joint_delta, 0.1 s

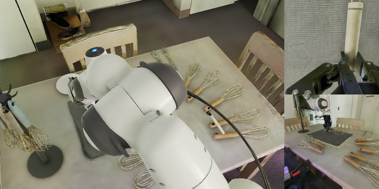R joints 30 43 -23 -102 18 139 88, 641 83 42, -2 -7 -100, 100 -1 -2, 19. Camera -28 204 958, 59 -24 -77, -37 -93 0

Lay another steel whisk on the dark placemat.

R503521501508499522503481
